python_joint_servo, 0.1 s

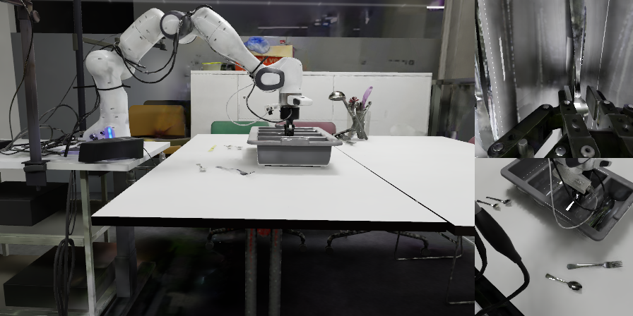R joints -8 50 4 -81 -3 132 -3, 722 -68 47, 0 0 -100, 0 100 0, 22. Camera 607 -1456 266, -6 98 -18, 100 6 0
arm.servo_j([-0.140, 0.872, 0.062, -1.419, -0.049, 2.298, -0.058])
arm.gripper.move(0.022)

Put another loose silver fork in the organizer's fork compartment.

arm.servo_j([-0.141, 0.862, 0.062, -1.427, -0.048, 2.295, -0.058])
